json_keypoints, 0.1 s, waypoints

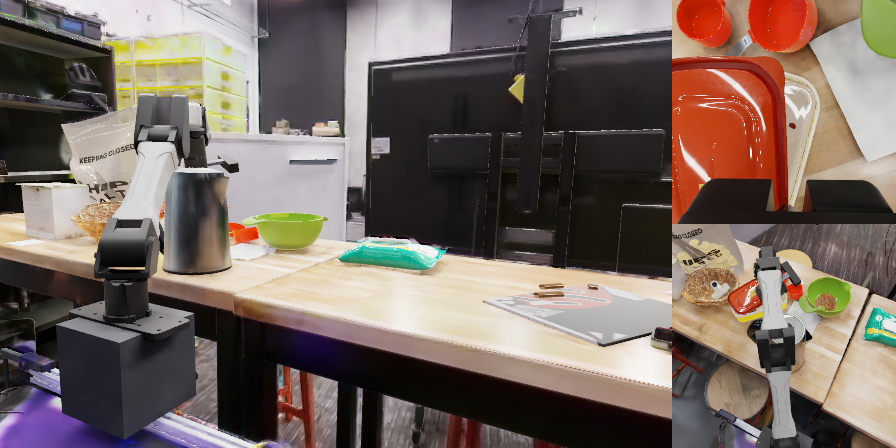R 426 303 109, 29 14 -95, -47 -84 -26, 1. Camera -469 -600 252, 88 45 -14, 46 -89 2
{"arm": {"points": [391.3, 286.4, 222.4, 430.5, 311.6, 111.3, 420.8, 294.2, 105.9]}}

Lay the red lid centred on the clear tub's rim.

{"arm": {"points": [393.5, 283.2, 211.2, 430.7, 307.1, 99.2, 421.2, 290.2, 94.2]}}
